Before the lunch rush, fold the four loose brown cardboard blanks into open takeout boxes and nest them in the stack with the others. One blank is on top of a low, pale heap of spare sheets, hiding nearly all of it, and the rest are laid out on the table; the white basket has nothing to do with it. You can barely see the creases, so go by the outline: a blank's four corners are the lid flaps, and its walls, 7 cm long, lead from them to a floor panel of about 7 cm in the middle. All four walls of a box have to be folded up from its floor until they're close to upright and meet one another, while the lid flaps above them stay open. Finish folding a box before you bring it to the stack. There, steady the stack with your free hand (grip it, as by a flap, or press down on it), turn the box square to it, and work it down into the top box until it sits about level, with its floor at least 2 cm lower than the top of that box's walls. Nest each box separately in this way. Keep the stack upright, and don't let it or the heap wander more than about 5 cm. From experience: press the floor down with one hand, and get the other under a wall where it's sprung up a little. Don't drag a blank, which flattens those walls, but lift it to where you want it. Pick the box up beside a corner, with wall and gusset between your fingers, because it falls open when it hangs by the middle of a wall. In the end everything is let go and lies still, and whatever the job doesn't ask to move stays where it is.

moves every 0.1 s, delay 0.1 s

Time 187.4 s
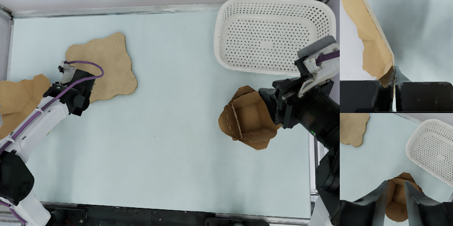C581 R528625274453550573587512548028 L365706281419554524556583504001

R420491490501476496495 L547464492502516496500
R417498487503475496495 L563476487501523496500
R421509482504476496495 L574487476499530496500
R426516479505477496500 L577495470498534497500
R435525477506480497500 L575501464498536497500
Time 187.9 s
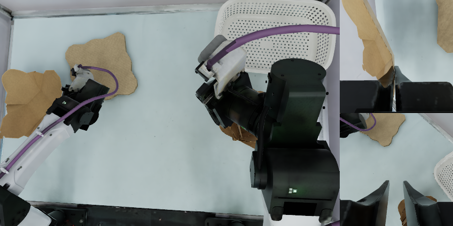C581 R493626270432553552565510575023 L388692275431555547557581490001

R440523476510481498500 L572502462499537497500
R445524474512482499500 L568503457500539497500
R448526475514483500500 L566504453500540497500
R450533476514483501500 L561506447500542497500
R452539476513484502500 L559508444501543497500
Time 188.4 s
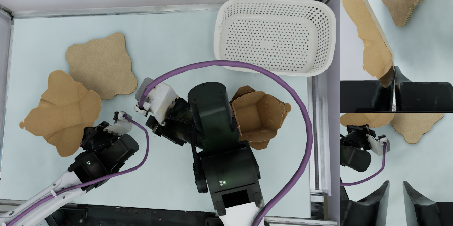C581 R473641259424555536547509588023 L411691256459556572547581464001

R453545475513484502500 L551512439501544497500
R453548474514484503500 L547513437501545498500
R458549473513485503500 L537516438501544498500
R463549472511485503500 L531517440502542498500
R473534480510489503500 L521517453501533498500
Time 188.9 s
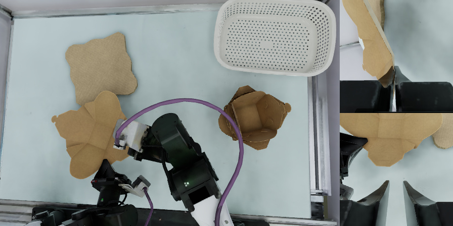C581 R457667245419556520528506596023 L426694230506554584520582446001

R481521486508492503500 L515515465500525498500
R488503496508495504500 L511510482500514498500
R492495500507497504500 L508508492499507499500
R494492501506498503500 L507507497499504499500
R496493499505498502500 L506507498499503499500
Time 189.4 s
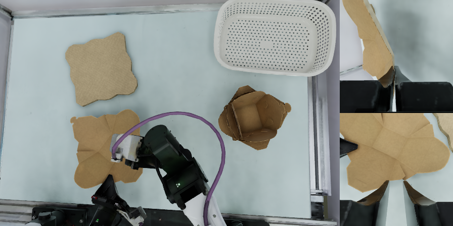C581 R452677241417554516521503598023 L429697219527553581506583444001

R497495498504498502500 L505507498
R497495497504498501500 L504508498
R497495497503498501500 L503508498
R498495498 L503506498
R499497499 L502504498
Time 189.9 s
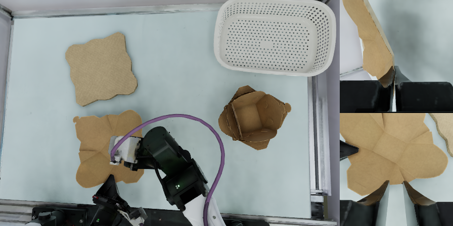C581 R451676240417553516519500598023 L430698219529553580506582443001

L501503499
L499502500
hold
hold
hold
